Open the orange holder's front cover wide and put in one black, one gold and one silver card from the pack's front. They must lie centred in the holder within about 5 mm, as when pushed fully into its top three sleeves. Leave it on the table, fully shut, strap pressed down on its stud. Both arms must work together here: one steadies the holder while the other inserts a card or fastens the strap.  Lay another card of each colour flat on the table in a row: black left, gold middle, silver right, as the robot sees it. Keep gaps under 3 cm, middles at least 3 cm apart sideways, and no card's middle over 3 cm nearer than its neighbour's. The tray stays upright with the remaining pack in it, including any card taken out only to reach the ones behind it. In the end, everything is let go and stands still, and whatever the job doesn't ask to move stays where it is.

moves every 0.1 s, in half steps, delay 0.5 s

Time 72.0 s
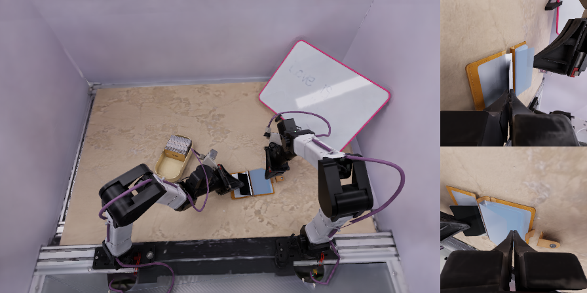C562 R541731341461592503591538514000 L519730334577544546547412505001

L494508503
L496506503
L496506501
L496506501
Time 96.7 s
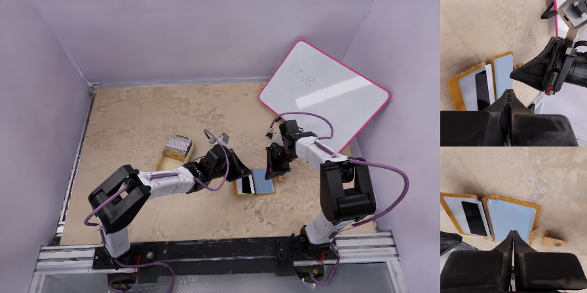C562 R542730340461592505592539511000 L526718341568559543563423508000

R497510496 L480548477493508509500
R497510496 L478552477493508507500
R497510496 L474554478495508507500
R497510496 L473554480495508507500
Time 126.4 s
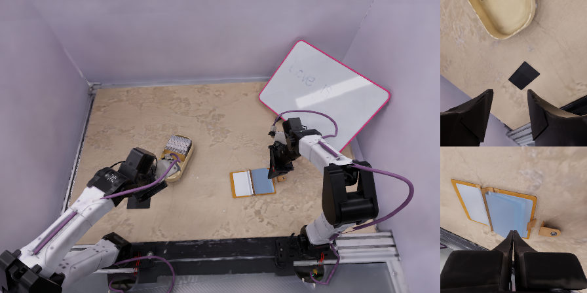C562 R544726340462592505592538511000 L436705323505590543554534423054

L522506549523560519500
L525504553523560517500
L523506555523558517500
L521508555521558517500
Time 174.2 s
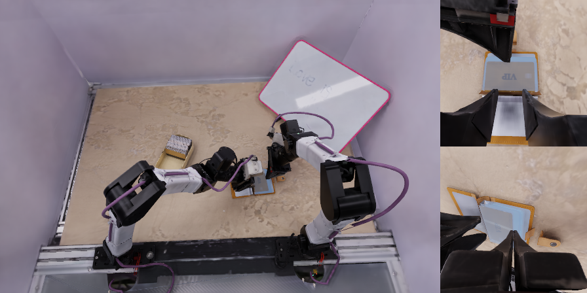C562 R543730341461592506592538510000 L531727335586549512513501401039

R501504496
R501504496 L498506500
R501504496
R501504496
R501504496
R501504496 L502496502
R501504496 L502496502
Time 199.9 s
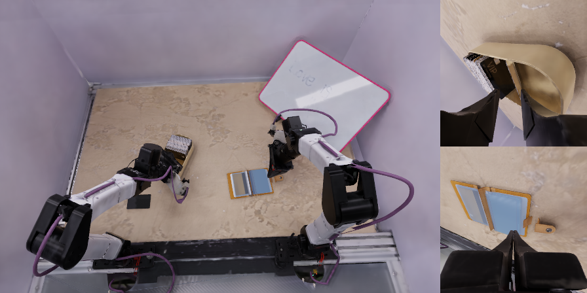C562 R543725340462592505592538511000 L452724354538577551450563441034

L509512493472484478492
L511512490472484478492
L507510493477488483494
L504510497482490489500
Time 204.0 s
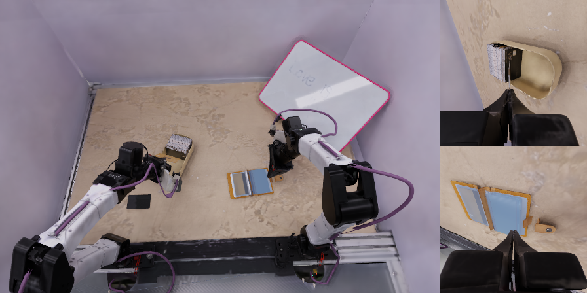C562 R543725340462592505592538511000 L451708346552569550479567429001

L500490502
L502492502
L502496502
hold
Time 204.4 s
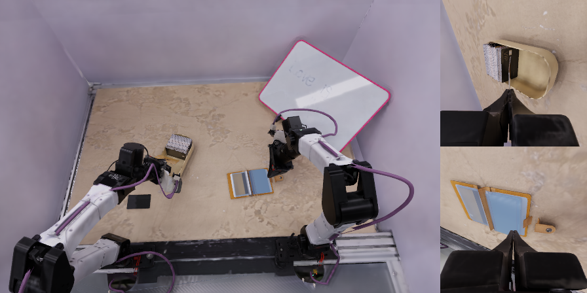C562 R543725340462592505592538511000 L451710345551570549478566428000

hold
hold
hold
hold
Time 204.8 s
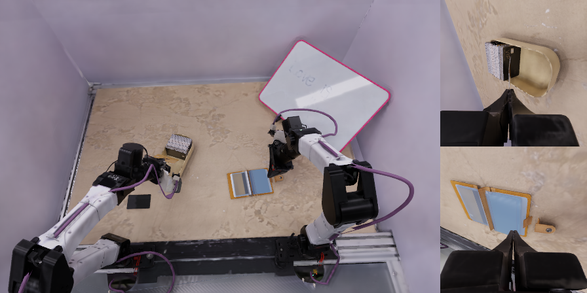C562 R543725340462592505592538511000 L450708345551570551479567429000

L502484475500494500500
L502470449498486500500
L499460429496480499500
L491474416490472500500
L481504408484466501500
L478526402478462503500
L472532427480466503500
L471544442482462503500
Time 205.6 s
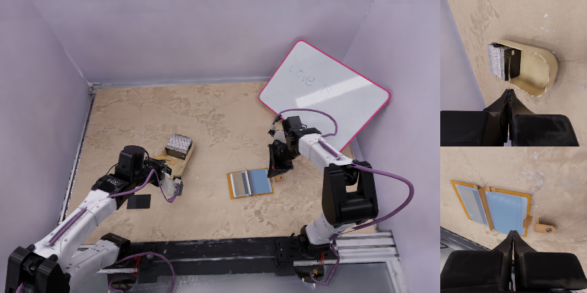C562 R543725340462592505592538511000 L452705342551568553479569431000

L469560448485458504500
L474574439485458504500
L480580449488462502500
L475580470494460501500
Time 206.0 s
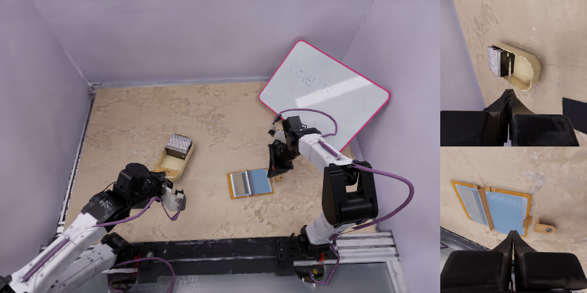C562 R543725340462592505592538511000 L455701328549567555485569429001

L475574486496464499500
L486560500501472496500
L498544511505478491500
L504532514507484491500
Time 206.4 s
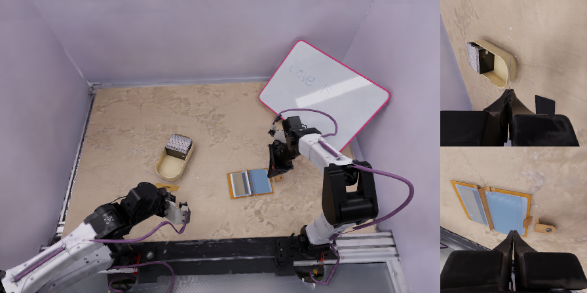C562 R543725340462592505592538511000 L454709317542572555491564423001

L506524513507488493500
L508506515507490493500
L504504510503492495500
L501502504499494496514
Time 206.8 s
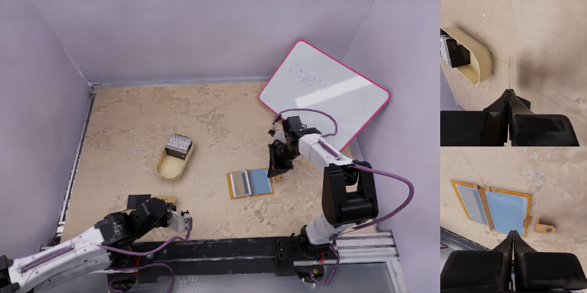C562 R543725340462592505592538511000 L451722312534576556498560420001

L500502502500494498512
L499510494498494498515
L498516490498496498506
L500520486500496498505
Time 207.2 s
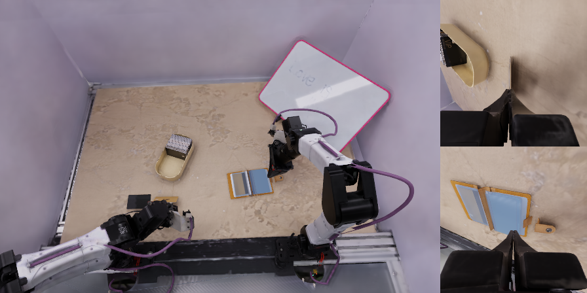C562 R543725340462592505592538511000 L452726313533573560502563422000

L497524484
L499514480502494498500
L499506478504492497500
L499496478504490497500
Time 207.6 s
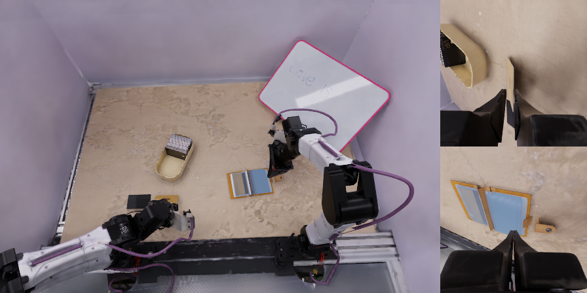C562 R543725340462592505592538511000 L452727313533574559502562421015

L492494477502488500500
L484498486502488502500
L481496497503488504500
L484464501502488502500
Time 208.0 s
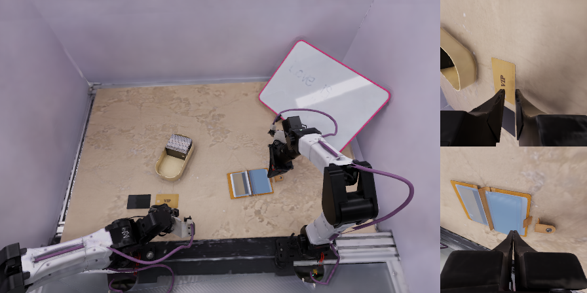C562 R543725340462592505592538511000 L452731309534575557500561421018

L486434498503490504500
L490404526505502507532
L493386558510512513532
L485394583512522522522
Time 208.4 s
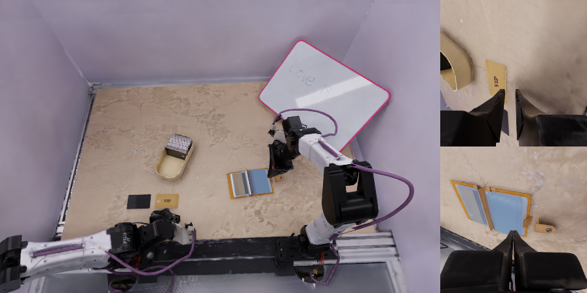C562 R543725340462592505592538511000 L454731305535574557501561421018

L488404587509536533500
L501426583507548533500
L511446581507552531500
L516464574506550525500
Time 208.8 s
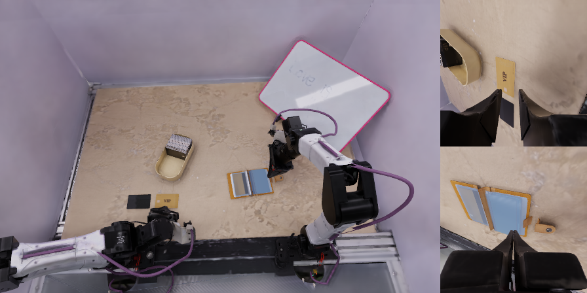C562 R543725340462592505592538511000 L454720307535572560504563422049

L523470581509548521500
L529468593512546514500
L530464599516542512500
L527466603516540510500
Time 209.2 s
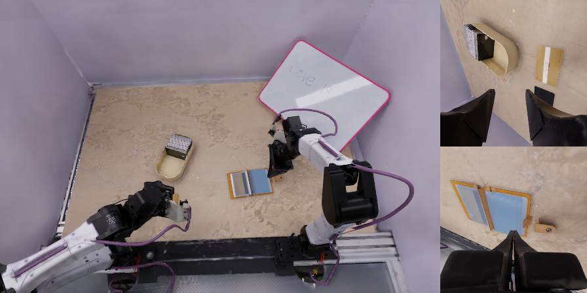C562 R543725340462592505592538511000 L450708320531573561492566425050

L527466605518542509500
L525466603518540509500
L525480593517532505500
L524490577514526502500
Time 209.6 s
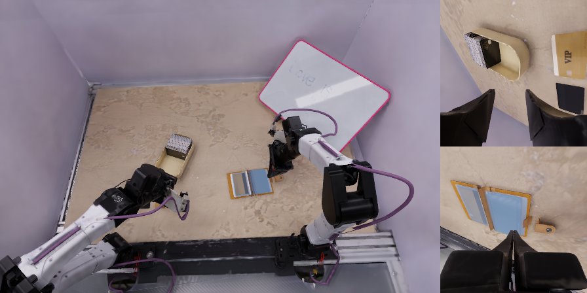C562 R543725340462592505592538511000 L449709331529579554470561427050

L521498566512518500500
L517496558510514498500
L515488554512510496500
L513480543511508494500
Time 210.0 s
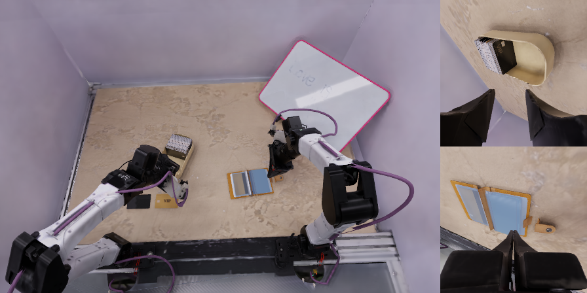C562 R543725340462592505592538511000 L450709345531580551455560434050

L510482535509506494500
L509486531509504494500
L509494529507504495500
L507498529505502495500
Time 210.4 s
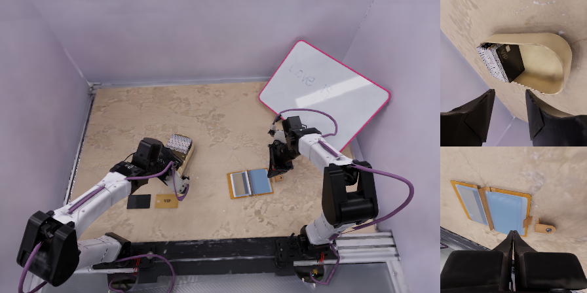C562 R543725340462592505592538511000 L452713352533580550449559438050

L504502526505502495500
L502502524
L501498520
L500498514
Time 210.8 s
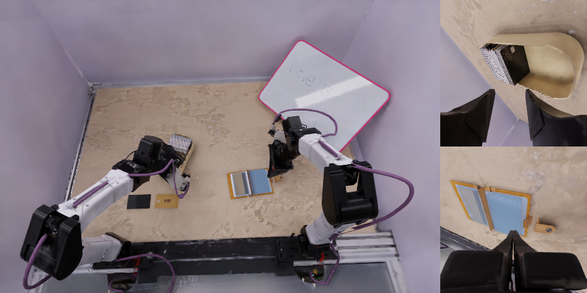C562 R543725340462592505592538511000 L453713355534579551448561440050

L502498510
L501500508
L499500506
L499500506
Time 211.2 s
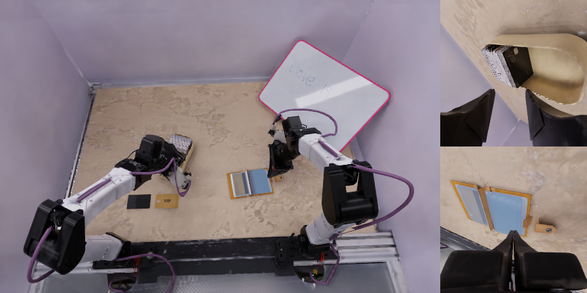C562 R543725340462592505592538511000 L453714357534578552449562441050

L499500504
L501500504
L503498504
L503496504
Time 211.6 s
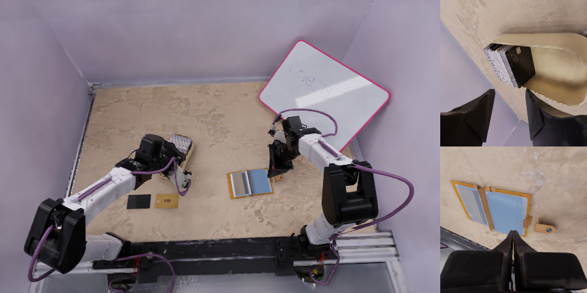C562 R543725340462592505592538511000 L454714358535577553449563442050

L500496502
L500496502
L500494502
L500496502
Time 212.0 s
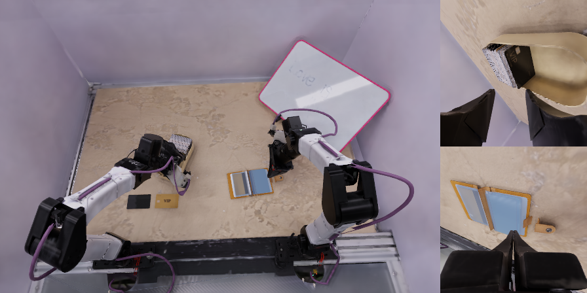C562 R543725340462592505592538511000 L453715358536577552449563442050

L500496502
L498496502
L500496502
L500496502
L500496502
L500496502
L500496502
L500496502
L500496502
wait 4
L498514502
L496526503
L496528503
L494540499
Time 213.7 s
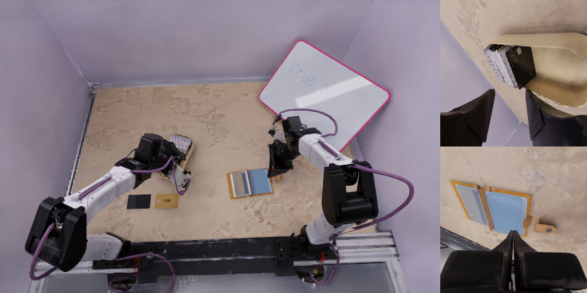C562 R543725340462592505592538511000 L454714359536577553449564442050

L491548493494502503500
L490552489494502503500
L492550487492502503500
L494546487494502503500
L496542488494502501500
L496542486
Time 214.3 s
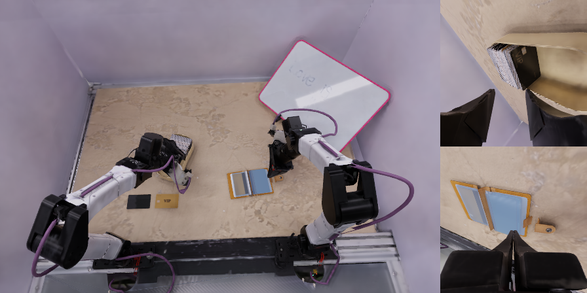C562 R543725340462592505592538511000 L454715361537575555450566444050

L496540485494502501500
L496538485494502501500
L496534485494502501500
L496532485494502501500
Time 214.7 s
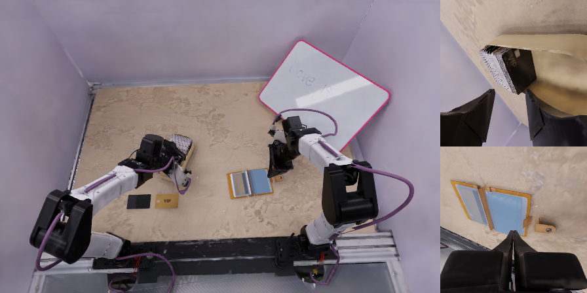C562 R543725340462592505592538511000 L453719361536576554449565444050

L495530483492502501500
L495530483492502501500
L495530481492502501500
L495530481492502501500
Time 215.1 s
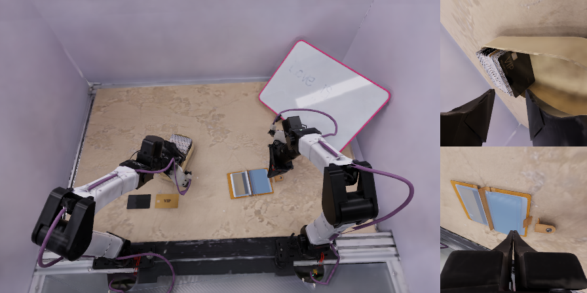C562 R543725340462592505592538511000 L453720361536575555449565444050

L497528482492502501500
L498518490
L501506496
hold
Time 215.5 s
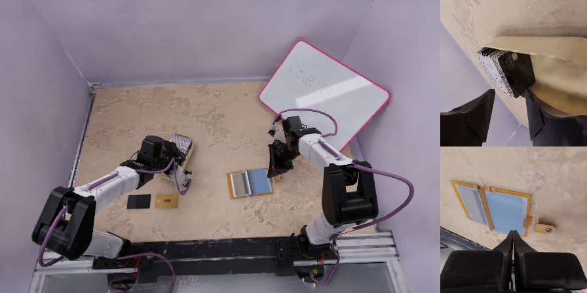C562 R543725340462592505592538511000 L453720362536575555449566444050

hold
hold
L500498500500500500495
L500498500500500500495
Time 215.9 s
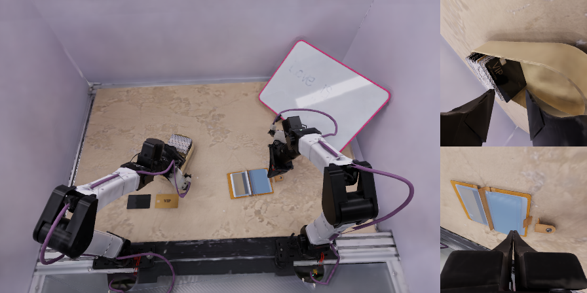C562 R543725340462592505592538511000 L453724359536577552448563442050

L500498500500500500492
L500498500500500500492
L500498500500500500492
L500498502500500500492
L500498500500500500493
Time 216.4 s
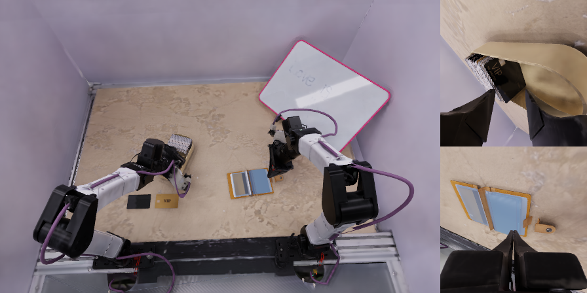C562 R543725340462592505592538511000 L453724359536577552448563442046

L500500500500500502495
hold
L498502498
L498502498
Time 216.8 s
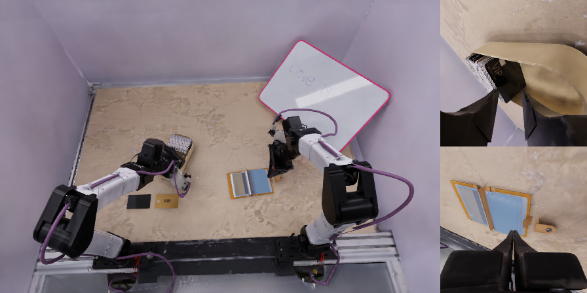C562 R543725340462592505592538511000 L453724359537577552448563442037

L498502498
hold
hold
L498502498
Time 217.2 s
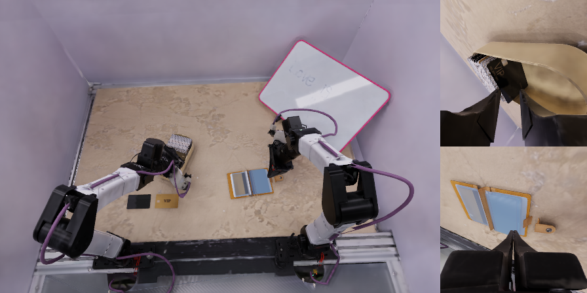C562 R543725340462592505592538511000 L453724360537577552448564443032

L496502499
L494502491
L491502483
L491504479
L490506475
L492508475500500500495
L492510477498500498495
L493510481498500498492
L496510485498500498495
L500510486
L497508484
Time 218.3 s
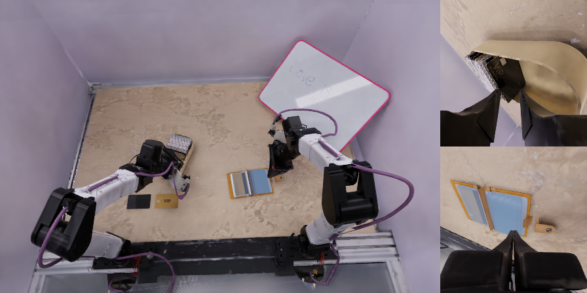C562 R543725340462592505592538511000 L452724358536577553448563443031

L498504486498500500512
L498502486498500500512
L501500492498500498509
L502496502
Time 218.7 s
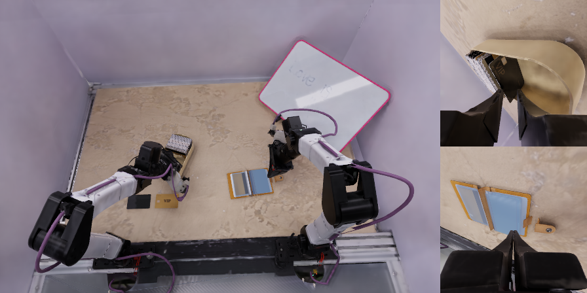C562 R543725340462592505592538511000 L451723357536577553448564443023

L505496503
L505494503
L507494503
L505494503
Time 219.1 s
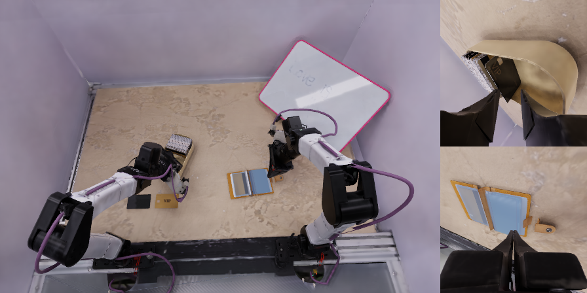C562 R543725340462592505592538511000 L451724356535578552447562442035

L507494503
L505494503
L507494503
L505496503
L505494503
L505494503
L505494503
L507496503
L505496503
L505496503
L505496503
L503496504
L503496504
L501496504
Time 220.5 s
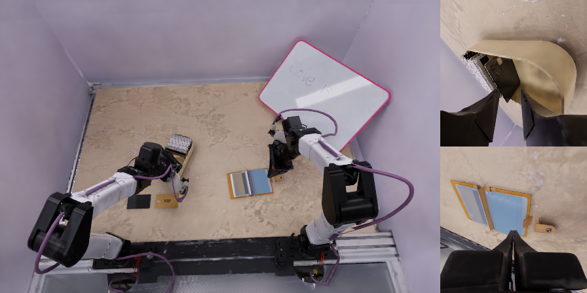C562 R543725340462592505592538511000 L451724356535578552448562442035

L501496504
L499496504
L501496504
L501496504
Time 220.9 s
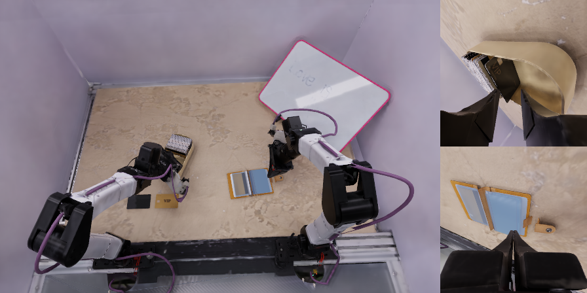C562 R543725340462592505592538511000 L451724355536578551448563442035

L501496504
L498498502
hold
hold
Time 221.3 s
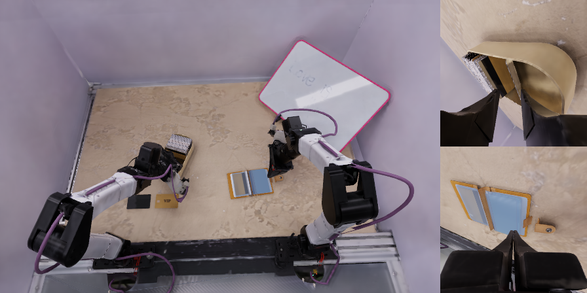C562 R543725340462592505592538511000 L451724355536578551448563442035

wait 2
L502504500495496497500
L506508499490494489500
L510510498485490484495
L511516494481490481495
L512520488476488479492
L509524482472488478494
L507524481470488478492
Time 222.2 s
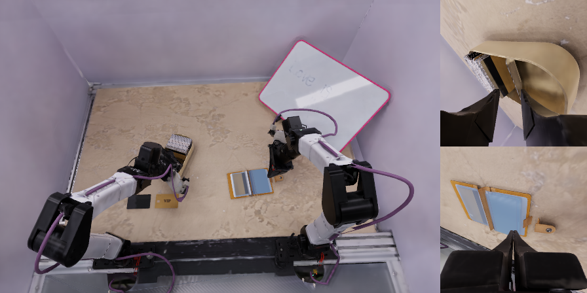C562 R543725340462592505592538511000 L452723356537577552449564442035

L507524479470488476492
L506524477470488476492
L508524472468488477492
L506522477473492484494
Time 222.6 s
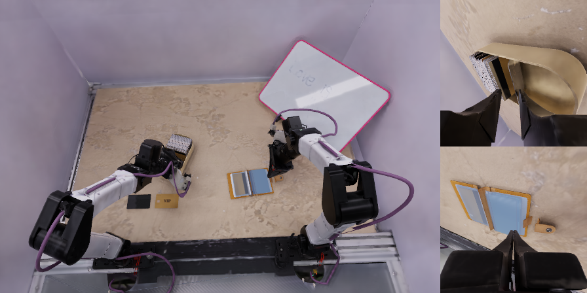C562 R543725340462592505592538511000 L454723357541576551457565438028

L503522481478494489500
L501522482483498495495
L497524482486498498495
L497522484488500498495
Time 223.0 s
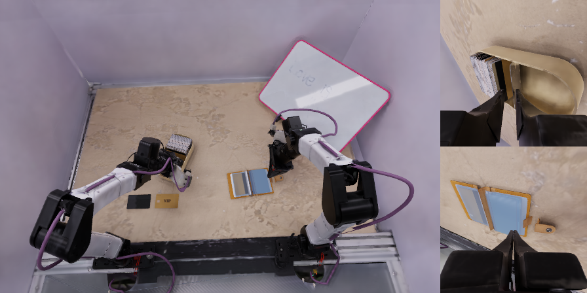C562 R543725340462592505592538511000 L455723356546575547468564430017

L497522484488500500495
L498518486490500500500
L498516488492500499500
L498516490492500501500
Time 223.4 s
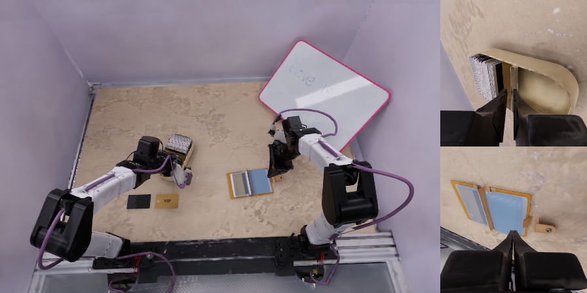C562 R543725340462592505592538511000 L456723356549575545473562426009

L499512492
L497506496498500500506
L497506494
L497506494
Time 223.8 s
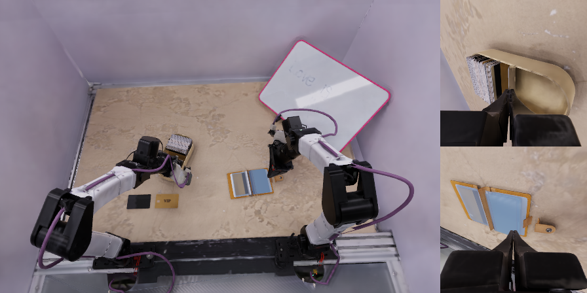C562 R543725340462592505592538511000 L456724355550575543474560424001

L499506494
L497506496
L497506496
L499506496
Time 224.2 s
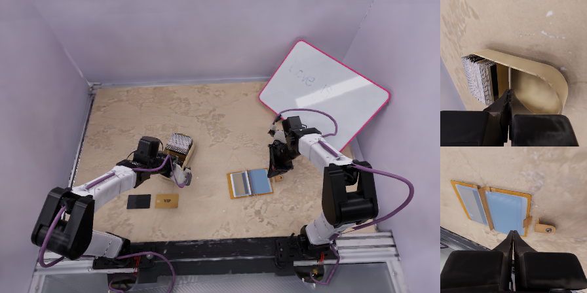C562 R543725340462592505592538511000 L456725354550576542475559423000

L499506496
L497506496
L497506496
L493502497
L488498498
L484488501502498502500
L482478501
L482464499507496503500
L484448499509496503500
L487430496512498500500
L490410502520498499500
L487398482526498496500
L484394462530500495500
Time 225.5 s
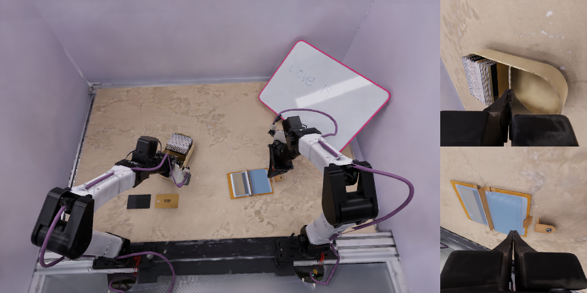C562 R543725340462592505592538511000 L455724354551576541475559423000

L486418466524500496500
L491450479516500499500
L497478496508500501500
L498490502
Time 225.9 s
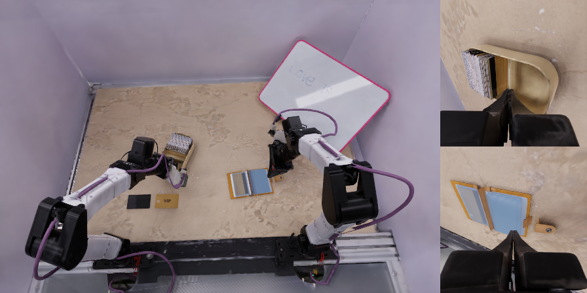C562 R543725340462592505592538511000 L453720351550576541475558422000

L499486506508500501500
L499484508508500501500
L499482508508498501500
L499482508508498501500
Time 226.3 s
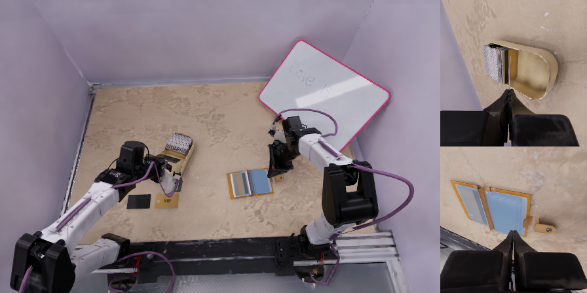C562 R543725340462592505592538511000 L452710346552571548477565428000

L499484508508500501500
L499484508508498501500
L499488508506500501500
L501490508
L501494506
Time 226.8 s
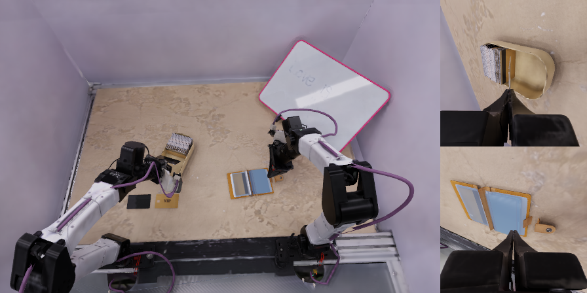C562 R543725340462592505592538511000 L451710345552571547477565427000

L503494506
L503494506
L503496504
L503496504
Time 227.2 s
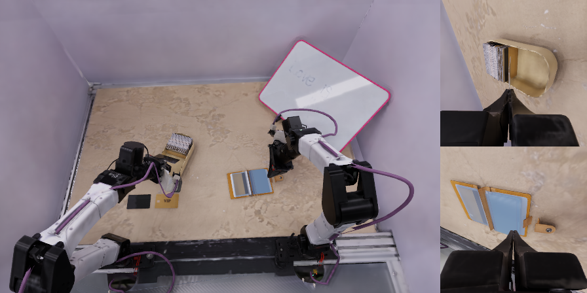C562 R543725340462592505592538511000 L451709346551571549477566428000

L502496502
hold
hold
hold
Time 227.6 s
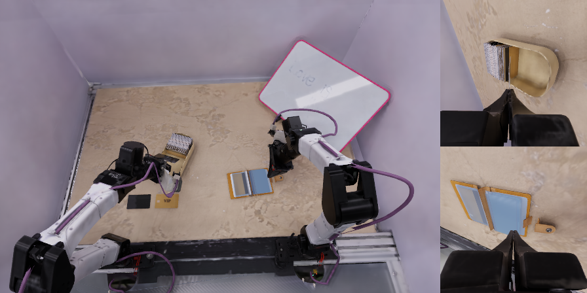C562 R543725340462592505592538511000 L451709346551570549477566429000

hold
L506476501493492491500
L512456500483484484500
L527458494472476476500
L540480482461472470500
L546514468449470470500
L545530465442466469500
L545526466444464468500
